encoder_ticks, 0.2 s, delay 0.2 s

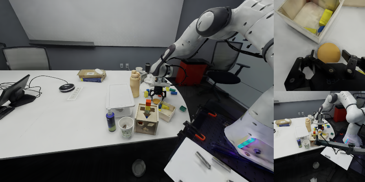R joints -24 61 7 -94 10 130 21, 521 -104 18, -30 36 -88, 76 65 1, 88. Camera 162 524 598, 58 -59 -56, -69 -72 4
1779,2739,2127,979,2163,3531,2286,88

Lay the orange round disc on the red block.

1785,2749,2125,990,2162,3532,2288,88
